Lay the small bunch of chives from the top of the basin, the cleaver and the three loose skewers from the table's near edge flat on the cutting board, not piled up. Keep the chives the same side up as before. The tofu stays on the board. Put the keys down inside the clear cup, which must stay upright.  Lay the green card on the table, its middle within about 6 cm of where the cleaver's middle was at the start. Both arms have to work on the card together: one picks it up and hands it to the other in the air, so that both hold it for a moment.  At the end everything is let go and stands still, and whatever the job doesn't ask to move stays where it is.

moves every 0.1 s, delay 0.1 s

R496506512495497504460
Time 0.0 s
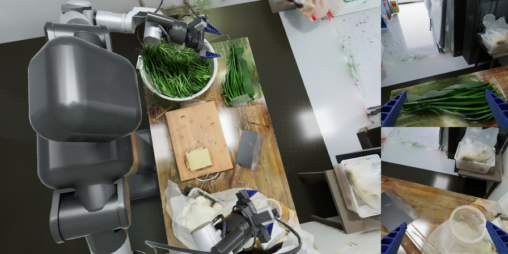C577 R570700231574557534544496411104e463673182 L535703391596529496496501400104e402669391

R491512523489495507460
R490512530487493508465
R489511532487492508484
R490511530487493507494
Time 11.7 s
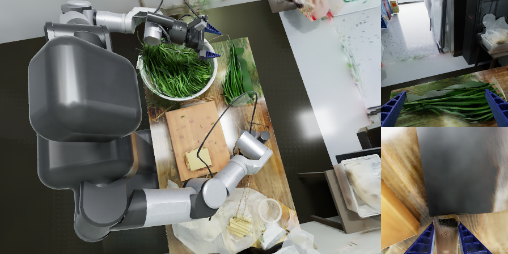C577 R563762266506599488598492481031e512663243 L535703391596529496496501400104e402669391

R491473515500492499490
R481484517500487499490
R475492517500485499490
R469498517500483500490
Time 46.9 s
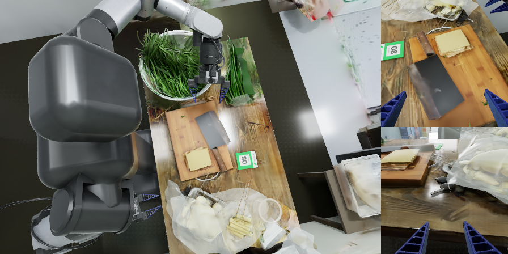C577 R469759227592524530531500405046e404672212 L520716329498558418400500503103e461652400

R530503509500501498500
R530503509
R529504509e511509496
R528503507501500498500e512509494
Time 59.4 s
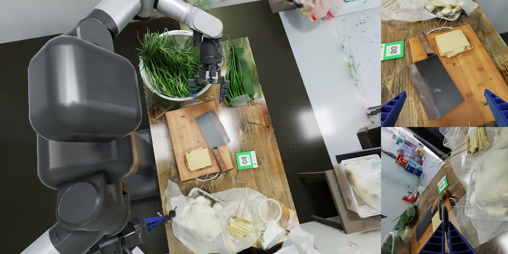C577 R482716216590531532496577436006e404628185 L520716329498558418400500503103e461652400

R539492505494495499495
R540492506494496498495
R540491507494496498495
R540491506494495498495
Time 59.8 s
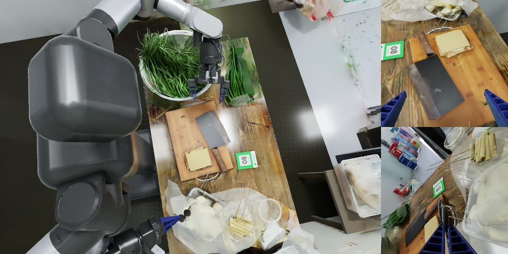C577 R496716217587536533499570428006e408629182 L520716329498558418400500503103e461652400

R539491506494495498495
R539491507494495499495
R539491507494495499495
R540491507494495499495
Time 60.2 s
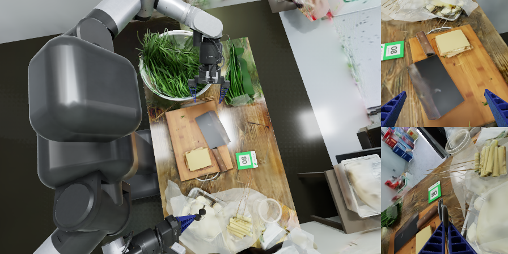C577 R511716218585541535502562421006e412633178 L520716329498558418400500503103e461652400

R539492507494495500495
R539491508493495501495
R538491508493495501495
R539490508493494501495
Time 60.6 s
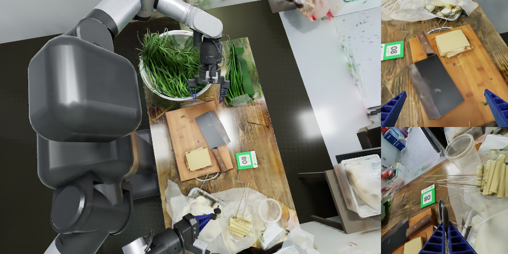C577 R526716219581548534505553415006e420639174 L520716329498558418400500503103e461652400

R538491508493494503495
R538492507493495504495
R538493506492495505495
R538494503491495507495
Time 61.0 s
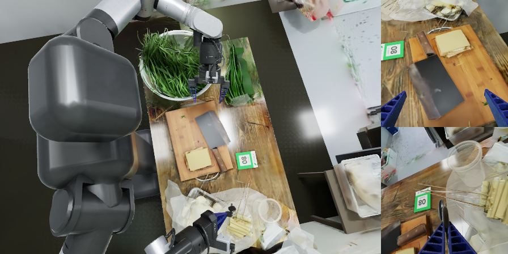C577 R540714221574557534508543410006e437642169 L520716329498558418400500503103e461652400

R537495503491495508495
R537496502490495509495e565479497
R537497501490496511495e565478504
R538496501489496512495
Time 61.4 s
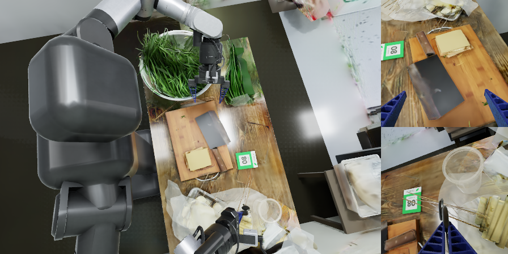C577 R554714222562572530508532405006e462636166 L520716329498558418400500503103e461652400

R540495501488495512495
R540495502489495513495
R541493505490496513495
R526494504495498507495
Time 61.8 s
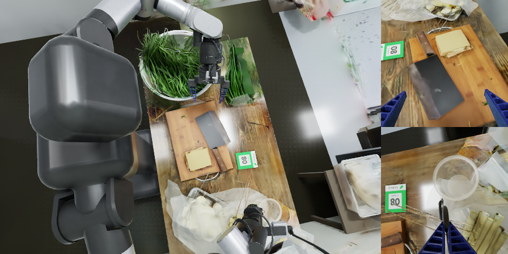C577 R568714221544588519510516402006e485638174 L520716329498558418400500503103e461652400

R523495504496499505495
R522500499493498508495
R525496504494498507495
R516496501497499504495
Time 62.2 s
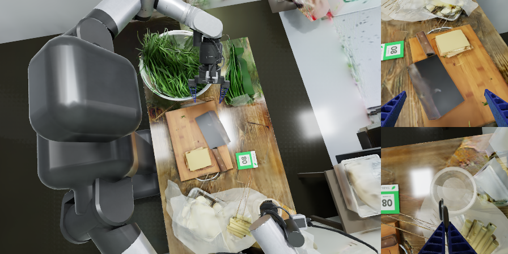C577 R577713222533594511512508401006e499643185 L520716329498558418400500503103e461652400

R512498501498499503495
R512499500497499504495
R513498502497499503495
R511498500497500503495
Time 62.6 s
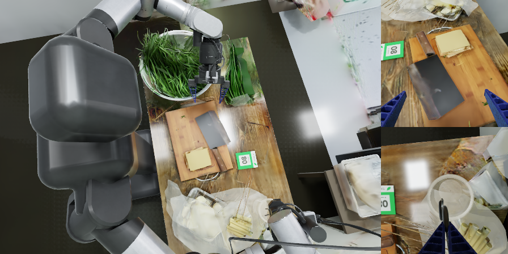C577 R582713222527596507513504401006e507644194 L520716329498558418400500503103e461652400

R509499501498500503495
R510499501498499502495
R509499500498499502495
R509498501498499502495
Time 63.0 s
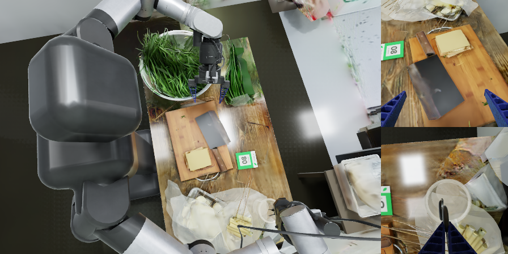C577 R585713222523597504514501401006e511643200 L520716329498558418400500503103e461652400

R507498501
R504499501
hold
hold
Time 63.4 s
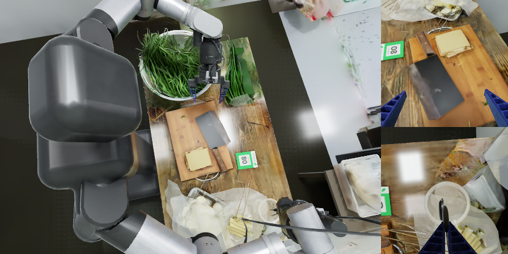C577 R587712223521598503515500401006e514642205 L520716329498558418400500503103e461652400

hold
R501512500
R501524500
R498531499
R499530499
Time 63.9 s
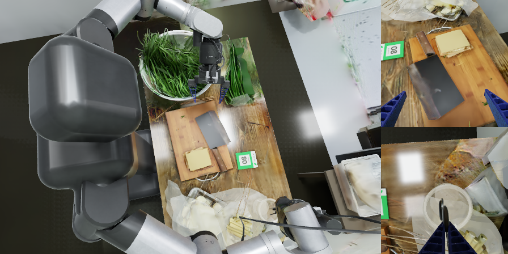C577 R587718223521598503515499401006e514645206 L520716329498558418400500503103e461652400

R499530499
R499531499
R499531499
R498528499
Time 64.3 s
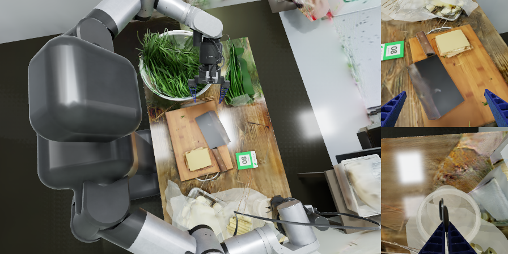C577 R587730223521598503515499401006e514650208 L520716329498558418400500503103e461652400

R498518498
R499514498
R501515499
R500515500
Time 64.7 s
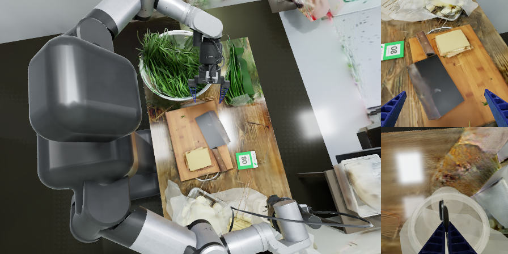C577 R587737222521598503515499401006e514652211 L520716329498558418400500503103e461652400

R500512499
R500506499
R500505500
R501506500
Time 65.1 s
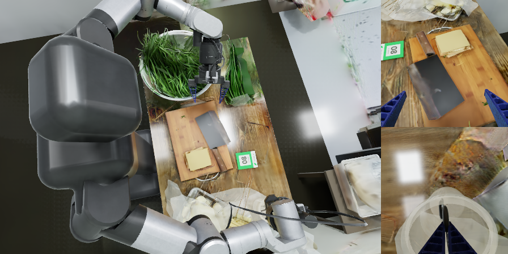C577 R587742222521598503515499401006e514654214 L520716329498558418400500503103e461652400

R500507500
R500507500
R501507500
R501504500
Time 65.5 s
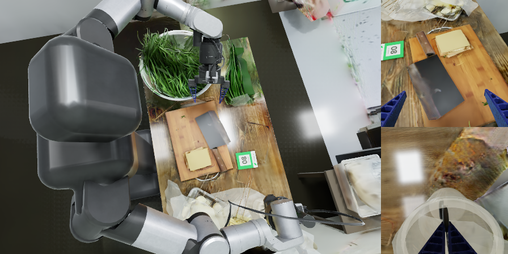C577 R586745222521598503515499401006e514655215 L520716329498558418400500503103e461652400

hold
hold
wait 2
R501500500500500500514
R500500500500500500505
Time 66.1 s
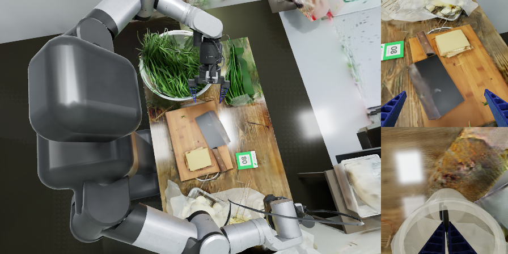C577 R587746222521598503515499401006e514655216 L520716329498558418400500503103e461652400

hold
hold
hold
hold
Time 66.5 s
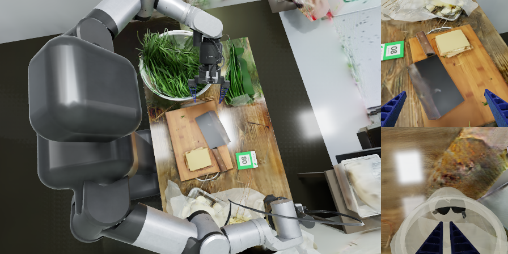C577 R587746222521598502515499401011e514655216 L520716329498558418400500503103e461652400

hold
hold
hold
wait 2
R500488500 L493506498507503499460
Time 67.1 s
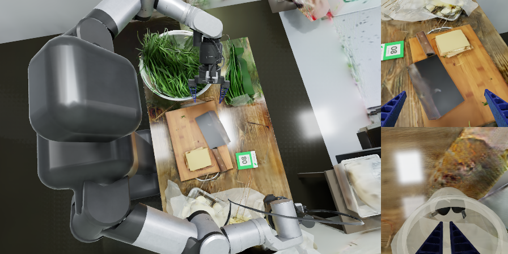C577 R587746222521598503515499401011e514655215 L520716329498558418400500503103e461651400

R500475500 L487512496515506498460
R501469501 L484512494518508497460
R501470502 L483512494518508497460
R498470502 L481513494517509497466
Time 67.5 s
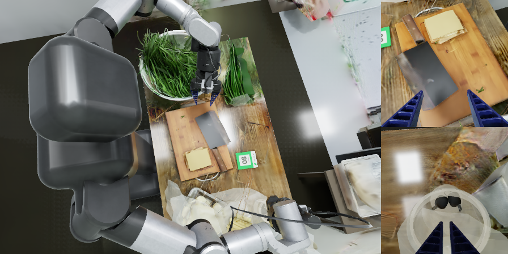C577 R586737222521598502515499401011e513652210 L515722328494574433401501510051e463647400

R496470503 L481513493516509496482
R491472504 L480515493515510496495
R485474503 L478515491514512496500
R483476503 L477517491513513495500
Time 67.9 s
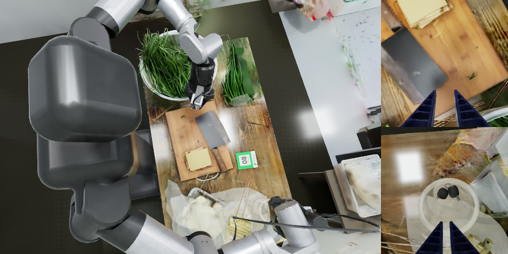C577 R584725222521598502514499401011e511648203 L508728326491588454403502523025e468644399

R482477504 L476518491512514495500
R481477504 L473519490511515495500
R480477503 L473520490510516494500
R489486502 L471521490509517495500
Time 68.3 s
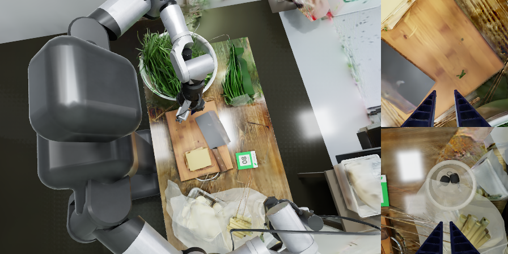C577 R576715223521598502514499401011e508645195 L498736323491596472409504542025e473646394

R497496501 L471521490509517495500
L474519491509515495500
L477516492507513497500
L482513494506510498500
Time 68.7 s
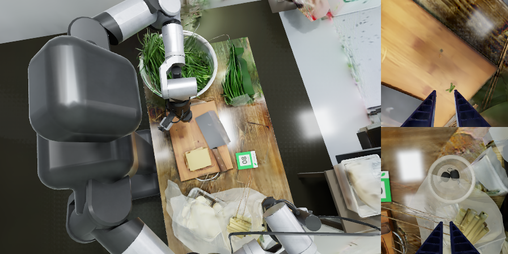C577 R574713223521598502515499401011e506644193 L489744319494599486420504560025e478652387

L489508498503505499500
L491506498502505498500e509497490
L492507498503505498500e511496488
L491506496503506499500
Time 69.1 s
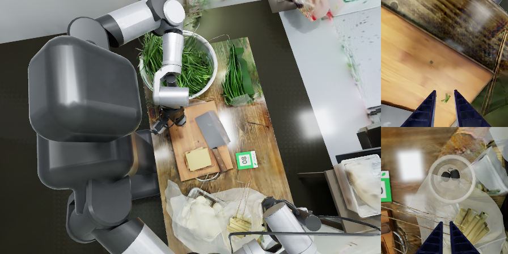C577 R574713223521598502515499401011e506644193 L483748318496600493427502569025e481655382

L494505499503504498500
L495505499502503498500
L493505498502504499500e508497490
L493504499502504499500e509496489
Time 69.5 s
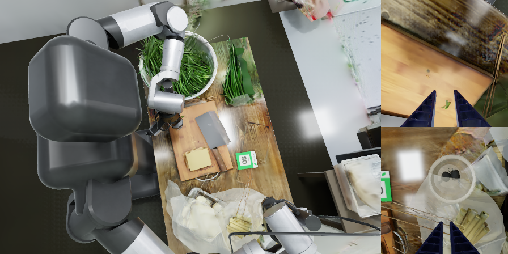C577 R574713223521598502515499401011e506644193 L481751317498600497432501573025e483656378

L496503499502504499500
L497503499
hold
hold
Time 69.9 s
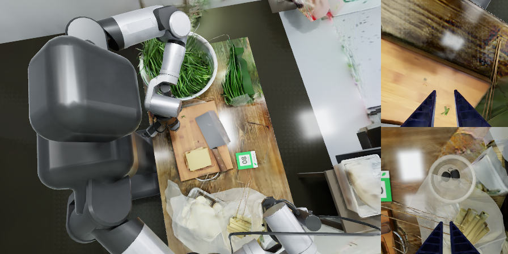C577 R574713223521598502515499401011e506644193 L479752316498600498435500576025e485656375

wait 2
L490504511
L479508520
L473508522
L477506517
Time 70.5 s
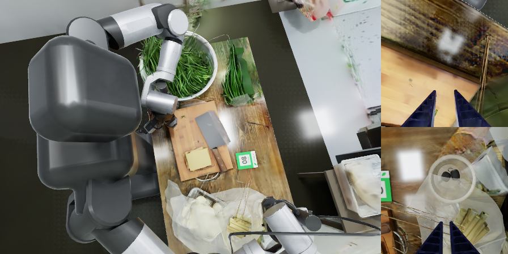C577 R574713223521598502515499401011e506644193 L475754321499600499435500576025e483657378

L482505514
L488503508e487508511
L490502506e486509510
L491502506
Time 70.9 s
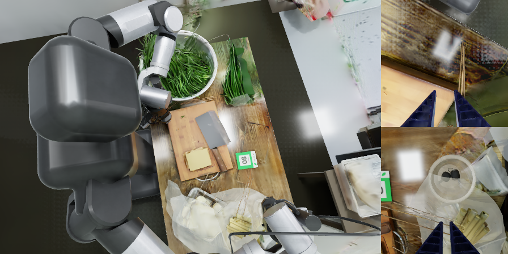C577 R574713223521598502515499401011e506644193 L469756326499600499435500576025e478659383

L491502506
L492502505
L493502505
L493502505e487506508
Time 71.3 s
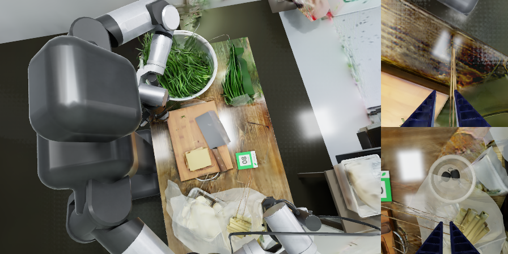C577 R574713223521598502515499401011e506644193 L466757328499600499435500576025e475660386

L493502504e486507509
L494501504
L497500502
hold
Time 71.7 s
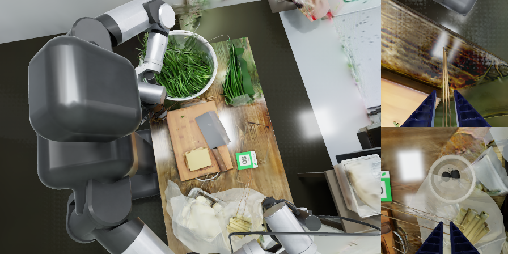C577 R574713223521598502515499401011e506644193 L464758331499600499435500576025e470662389

hold
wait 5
L500506500
L499510500
L500511501
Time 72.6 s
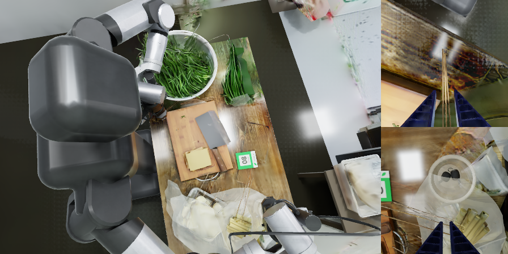C577 R574713223521598502515499401011e506644193 L463758330498600498435500576025e470662389

L500509500e490510501
L500508500e489510502
L500508501
L502507501
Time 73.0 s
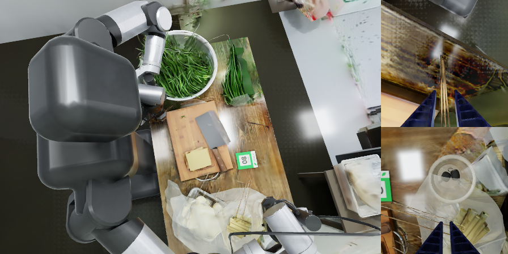C577 R574713223521598502515499401011e506644193 L463762330498600499435500576025e467665389

L501506500
L501506500
L501504500e494505500
Le495504501
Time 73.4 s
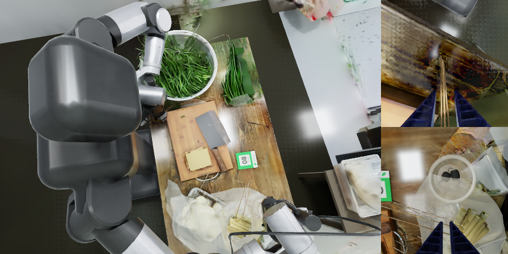C577 R574713223521598502515499401011e506644193 L463765331498600499435500576025e466666389

hold
hold
L500500501500499500495
L500500501500499500495
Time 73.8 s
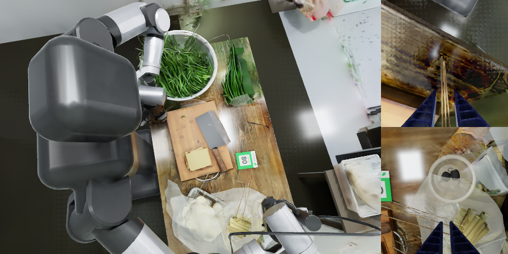C577 R574713223521598502515499401011e506644193 L463765330498600499435500576024e465667389

L500500500500499500495
L500500500500499500495
L500500500500500500495
L500500500500500500495
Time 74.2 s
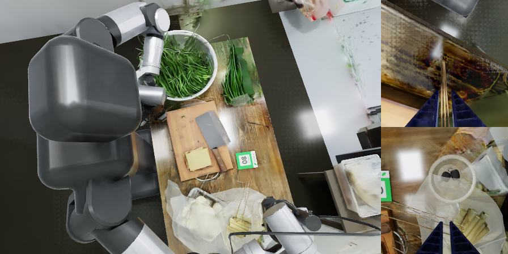C577 R574713223521598502515499401011e506644193 L463765330498600498434500575017e465667389

L501500500500500500495
L501500500500500500495
L500500500500500500495
L500500501500500500495
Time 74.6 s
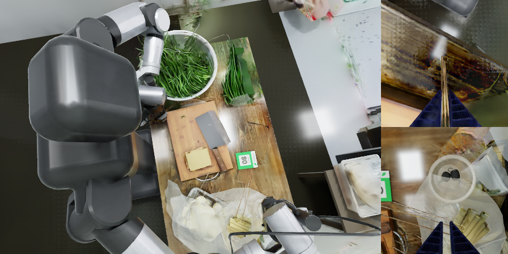C577 R574713223521598502515499401011e506644193 L463765330498600498434500575011e465667389

L500500501500500500495
hold
hold
hold
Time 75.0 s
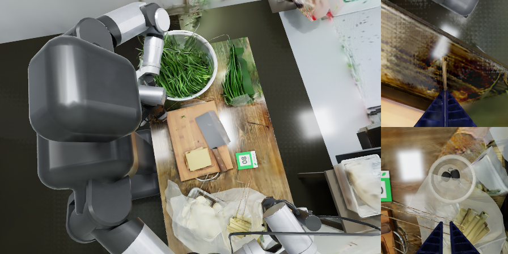C577 R574713223521598502515499401011e506644193 L463765330498600498434500575004e465667389

L495499496498500502500
L490499491496500505508
L483499487493501507500
L481499486492503507500
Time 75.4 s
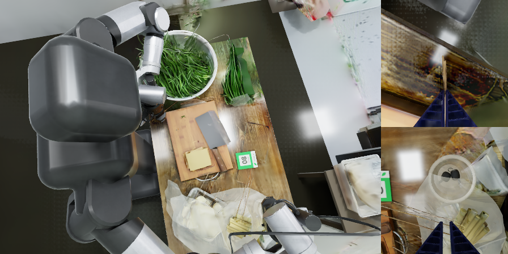C577 R574713223521598502515499401011e506644193 L461765329495600496434500575004e465667389

L480499487493504506500
L482500488493503505500e486505505
L484499490494502505500e485506506
L491499494497500503500
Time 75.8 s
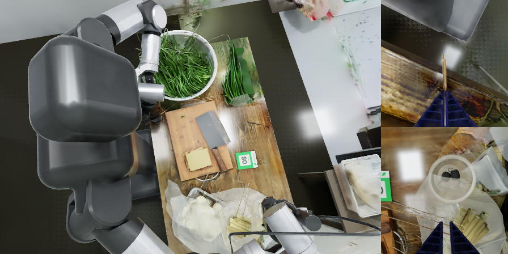C577 R574713223521598502515499401011e506644193 L452764323485598485439503579004e462667391

L495500494497501502500
L494500494497501502500
L494500495498501502500
L493500496498501502500
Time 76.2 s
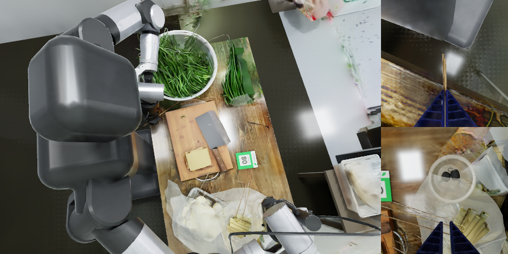C577 R574713223521598502515499401011e506644193 L450764321481596481440504580004e460667392

L493500495497501502500e492503502
L492500495497501502500e491503502
L495500496498501502500
L498499497
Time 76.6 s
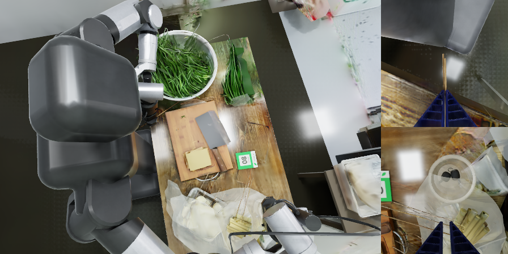C577 R574713223521598502515499401011e506644193 L447764320478595478441505581004e458668393

hold
hold
hold
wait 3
L500500500500499500514
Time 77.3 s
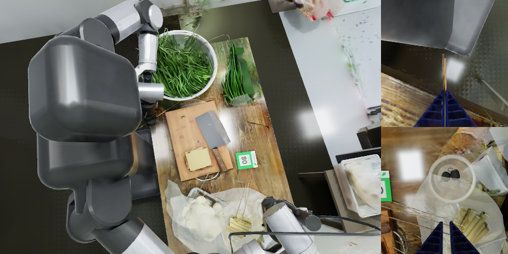C577 R574713223521598502515499401011e506644193 L446764319477595478441505581004e458668393

L500500500500499500513
L500500500500500499508
hold
hold
